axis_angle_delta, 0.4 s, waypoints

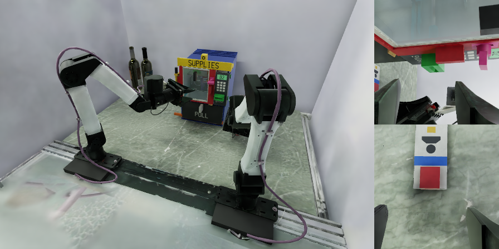R 359 -217 47, 81 -2 -59, -5 -100 -3, 65. L 349 20 207, 92 -38 -8, -1 -24 97, 45. Camera -447 -266 627, 77 29 -58, 35 -94 0

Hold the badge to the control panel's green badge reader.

right position: -0.3 -0.3 -0.3; rotation: -0.86 0.37 -0.34 0.8; gripper: 6.6
left position: -1.8 -0.6 -2.0; rotation: -0.82 0.28 -0.50 9.7; gripper: 4.5
